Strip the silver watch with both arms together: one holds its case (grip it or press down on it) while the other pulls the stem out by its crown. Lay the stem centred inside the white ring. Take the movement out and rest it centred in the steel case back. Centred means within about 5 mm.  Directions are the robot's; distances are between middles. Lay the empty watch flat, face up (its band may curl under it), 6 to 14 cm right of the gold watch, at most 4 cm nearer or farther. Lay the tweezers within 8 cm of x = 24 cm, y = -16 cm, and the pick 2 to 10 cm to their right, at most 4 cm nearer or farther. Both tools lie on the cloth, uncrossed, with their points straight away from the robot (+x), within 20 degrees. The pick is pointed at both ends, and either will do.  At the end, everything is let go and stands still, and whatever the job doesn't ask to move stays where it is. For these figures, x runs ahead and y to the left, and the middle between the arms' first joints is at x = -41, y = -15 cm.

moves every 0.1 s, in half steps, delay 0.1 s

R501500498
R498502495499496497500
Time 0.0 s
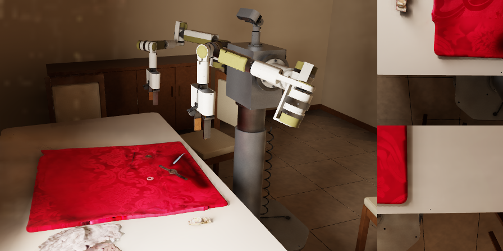C520 R451661786497600500466499594084 L513637602500600499466501594084

R495504490497490497500
R495506483496486494500
R497510480496484492500
R497512473496480492500
R497514467495476490500
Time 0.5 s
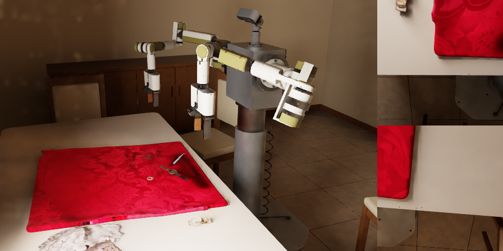C520 R451663782502600499454502589084 L513637602500600499466501594084

R496518463491472488500
R497520456491470488500
R497522454490468486500
R499524449488466485500
R501526445488464487500
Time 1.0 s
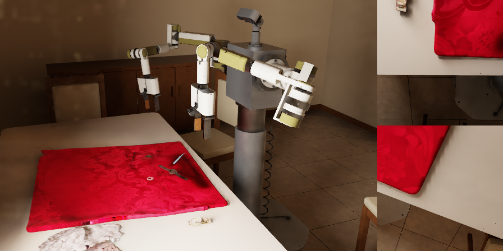C520 R451668771515599494431515571084 L513637602500600499466501594084

R503528439486462486500
R503530437482462485500
R505530434479460486500
R506532430479460488500
R509534427477460487500
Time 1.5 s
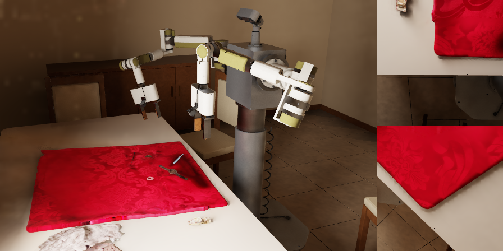C520 R453676754531594488413533536084 L513637602500600499466501594084

R512534426475460487500
R513536424472462488500
R515536423472462490500
R517536423469464491500
R518536421469466493500
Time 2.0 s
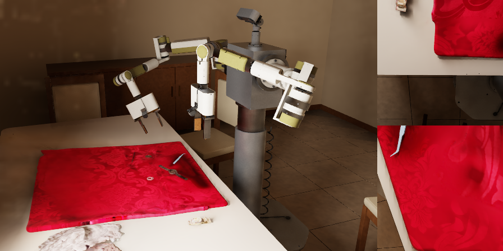C520 R457685734547586479412546492084 L513637602500600499466501594084

R520536422469468493500
R523534423466468494500
R523534425465470496500
R523534425467472497500
R524534428467476497500
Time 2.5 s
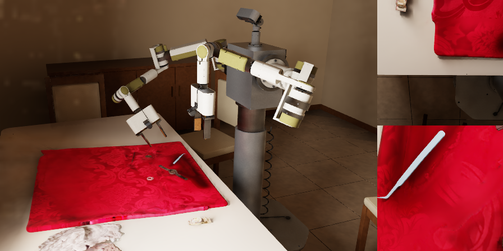C520 R464694714559576471423541452084 L513637602500600499466501594084

R525530430467478499500
R525530437468480499500
R524528439470480500500
R523526442470482500500
R522524446472486501500
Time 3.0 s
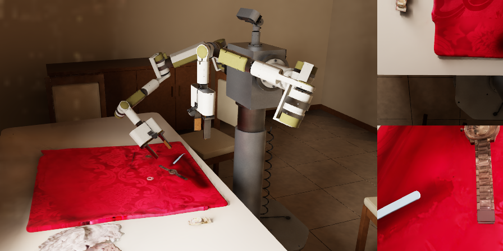C520 R472701697566565463436524427084 L513637602500600499466501594084

R520522452474488501500
R518518456475490504500
R514518460480492503500
R512516468482494502500
R510512472484496503500
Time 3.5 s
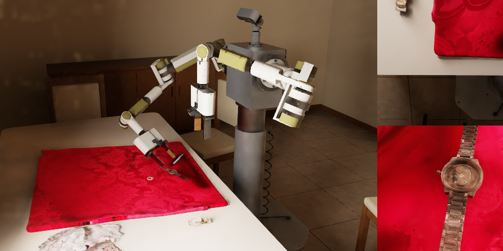C520 R478706685569558458444507418084 L513637602500600499466501594084

R506510479487496502500
R501508485491498501500
R496506492
R492502499
R491500501
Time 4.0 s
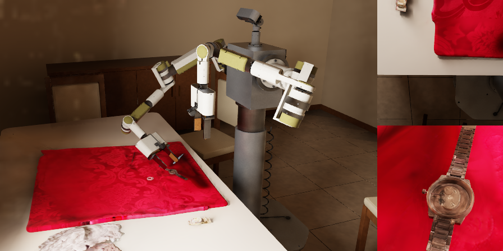C520 R480707682570556456446502416084 L513637602500600499466501594084

R491502501
R491502501
R491502501
R494502500
hold
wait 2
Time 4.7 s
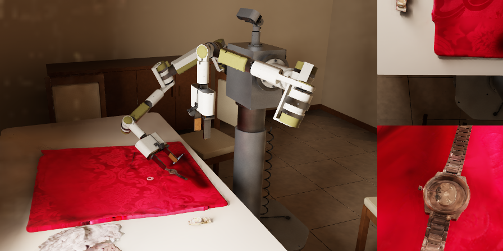C520 R479707682570556455445501416084 L513637602500600499466501594084

hold
R501502498499500502494 L500500500500500500494
R504504495499500502494 L500500500500500500494
R505504493500500500488 L500500500500500500488
R504506495500500500488 L500500500500500500488
R504508495500500500488 L500500500500500500488
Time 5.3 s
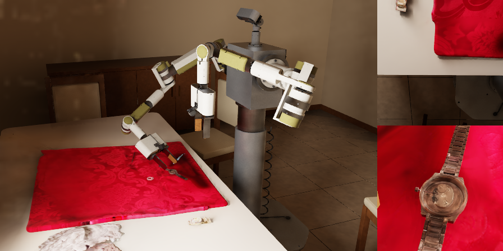C520 R479708681570556455445501416070 L513637602500600499466501594070

R503508497500500500488 L500500500500500500488
R503508497500500500488 L500500500500500500488
R501508498500500500488 L500500500500500500488
R501508498500500500488 L500500500500500500488
R501508498500500500488 L500500500500500500488
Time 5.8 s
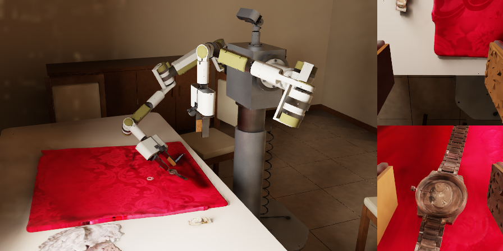C520 R480710680569556455445501417047 L513637602500600499466501594047

R501508498500500500488 L500500500500500500488
R500506500500500500488 L500500500500500500488
R500504500500500500488 L500500500500500500488
R500506500500500500488 L500500500500500500488
R500506500499500502488 L500500500500500500488
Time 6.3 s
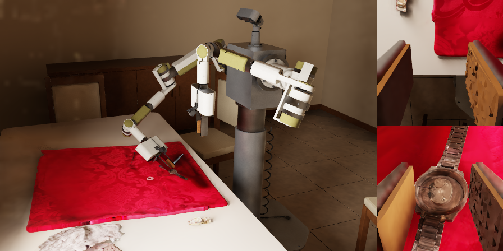C520 R480711680570556455445501416026 L513637602500600499466501594025

R500506500499500502488 L500500500500500500488
R500504500500500500488 L500500500500500500492
R500504500500500500490
R500504500500500500493
R500504500500500500495
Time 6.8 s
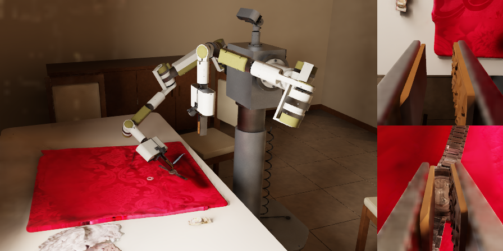C520 R480712680570555454446500416003 L513637602500600499466501594013

R499506502
R499508502
R497508501
R499506502
R499504502
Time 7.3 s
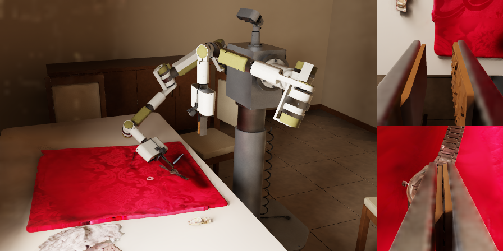C520 R480712680570554454446499416000 L513637602500600499466501594013

R499504502
R500504500
R499504502
R499504502
R499504502
R500504500
R499504502
R499504502
R499504502
R499504502
R499504502
R500504500
R499504502 L493508502498498499500
R499504502 L476528506494494498500
R500504500 L453556517488490498500
R499504502 L433584533482486496500
R499504502 L423612555480484497500
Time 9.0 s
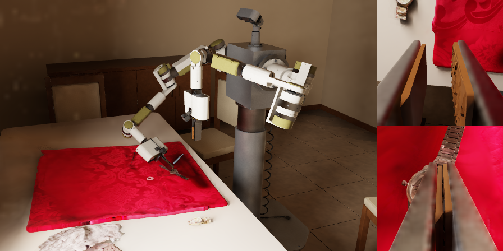C520 R480712680570554454446499416000 L503648604501600491458509590013

R499504502 L419634583482484502500
R499504502 L424650617485486505500
R500504500 L436658647488488509500
R499504502 L455658677494490511500
R499504502 L476646697502490513500
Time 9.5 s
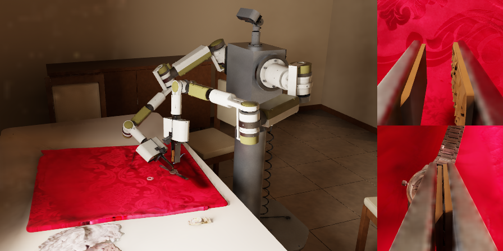C520 R480712680570554454446499416000 L484685635496597478443516580013

R499504502 L494626706507492515500
R499504502 L510602697510492514500
R500504500 L520574675513492511500
R499504502 L523548638512494509500
R499504502 L517526583507498505500
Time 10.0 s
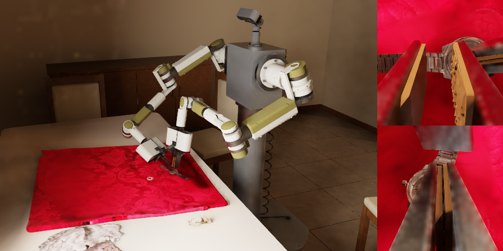C520 R480712680570554454446499416000 L485708679486598484434503575012

R499504502 L500500500500500500500
R500504500 L500500500500500500500
R500504500 L495496483
R499504502 L497496490
R499504502 L499498496
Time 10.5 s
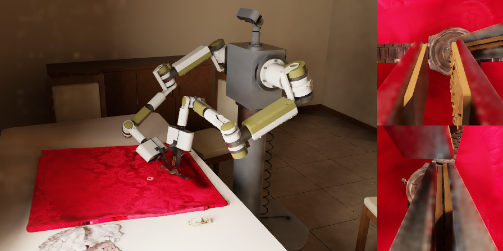C520 R480712680570554454446499416000 L484707677484597483433502574012

R500504500
R499504502
R499504502 L504498506
R499504502 L511498510
R499504502 L513498511
R500504500 L511498510
R502504501 L511498510
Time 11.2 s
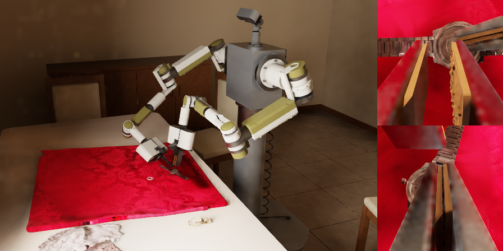C520 R480712680570554454446499416000 L486706679484597483433502574012

R499504502 L509498510
R499504502 L507498509
R499504502 L506498506
R499504502 L504502506
R499504502 L504504508
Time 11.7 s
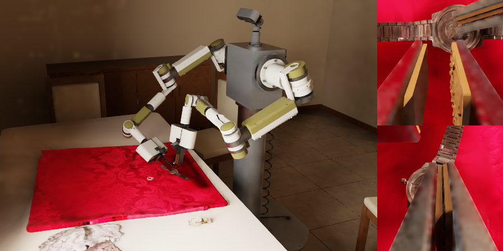C520 R480712679570554454446499416000 L488706681484597483433502574012

R499504502 L502504507
R499504502 L502504507503500499500
R499504502 L502504505
R500504500 L501502504
R500504500
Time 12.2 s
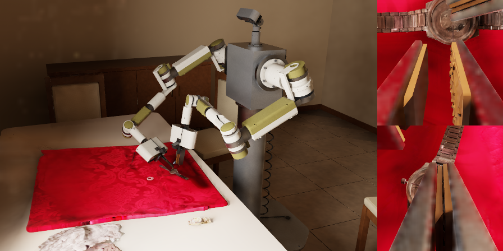C520 R480712679570554454446499416000 L488707682484597483433502574012

R499504502 L499502502
R499504502 L501504504
R499504502 L499504504502502501500
R499504502 L499504504
R499504502 L499504502
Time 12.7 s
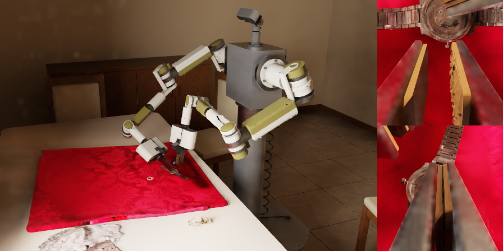C520 R480712679570554454446499416000 L488707684484597484433501575012

R499504502 L499504502
R499504502 L499504504503500499500
R500504500 L499504504
R500504500 L497504501
R499504502
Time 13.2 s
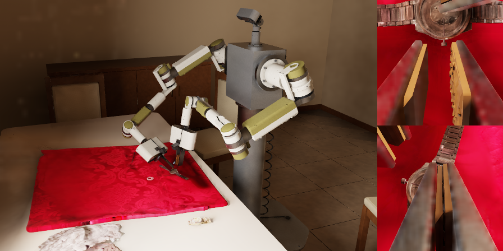C520 R480712679570554454446500416000 L488709684485598486433500574012

R501504503
R499504502
R499504502
R499504502
R499504502
R499504502
R499504502
R500504500
R499506502
R499504502
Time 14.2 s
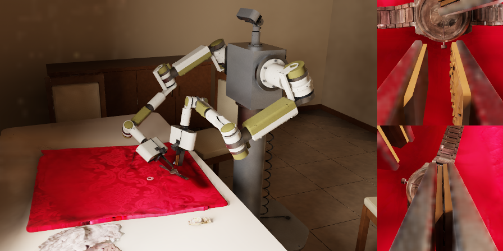C520 R480712679570554454446499416000 L488709684485598485433501574012

hold
R499504502
R499504502
R499504502 L501506503506500496500
R499504502 L501512503510498491500
R499504502 L500512500509498488500
R500504500 L498508499507498492500
R499504502 L498508499506498494500
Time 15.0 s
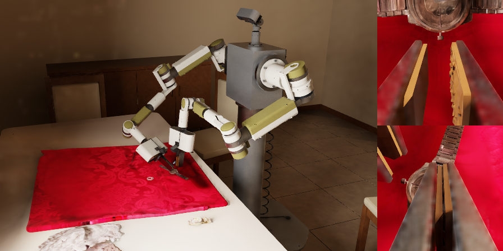C520 R480712679570554454446499416000 L488711685491599492433500574012

R499504502 L500510500506498494500
R499504502 L500508500505498493500
R499504502 L500508500505500493500
R499504502 L500506500506500496500
R499504502 L502506501504498495500
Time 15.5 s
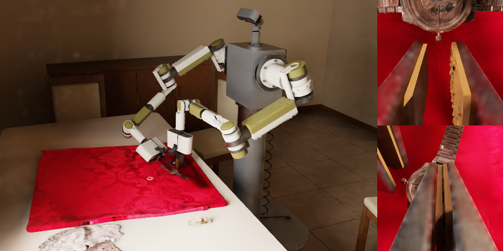C520 R480712679570554454446499416000 L488713686497600497432500574012

R499504502 L501504498
R499504502 L498504499
R499504502 L499504502503500499500
R500504500 L500504500
R500504500 L501504498
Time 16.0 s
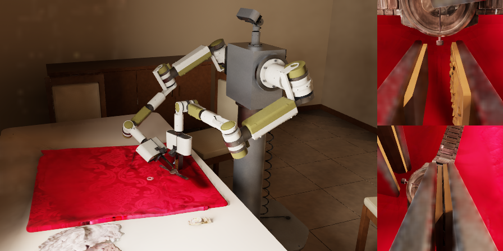C520 R480712679570554454446499416000 L488714686499600499432500573012

R499504502 L500506500
R499504502 L500506500
R499504502 L500504500501500498500
R499504502 L500504500
R499506502 L498504499
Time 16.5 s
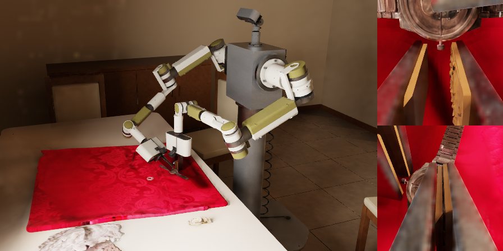C520 R480712679570554454446499416000 L488716685500600499432501573012

R500504500 L500504500
R499504502 L500504500
R501504503 L498504499
R499504502
R499504502
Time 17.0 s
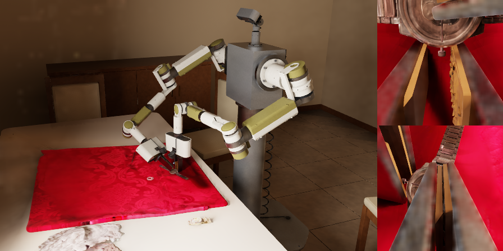C520 R480712679570554454446499416000 L488717685500600499431501573012

R500504500
R499504502
R499504502
R499504502
R499504502
R499504502
R499504502
R499504502
R499504502
R500504500
R500504500
R499504502
R499504502
R499504502
R499504502
R499504502 L500500500500500500495
R499504502 L500500500500500500495
R499504502 L500500500500500500495
R499504502 L500500500500500500495
R502504501
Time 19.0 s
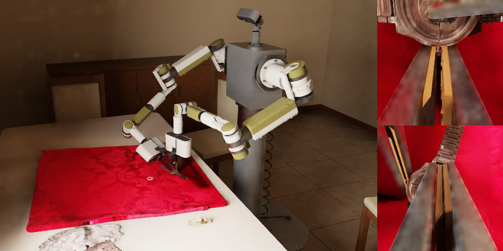C520 R480712679570554454446499416000 L488717685500600500432500573002

R499504502
R499504502
R500504500 L500500500500500500504
R499504502
R499506502
R499504502
R499504502
R499504502
R499504502
R499504502
R499504502
R499504502
R500504500
R499504502
R499504502
R499504502 L503500503
R499504502 L506500506
R499504502 L511500510
R499504502 L514500514
R500504500 L509500510
R499504502 L507500509
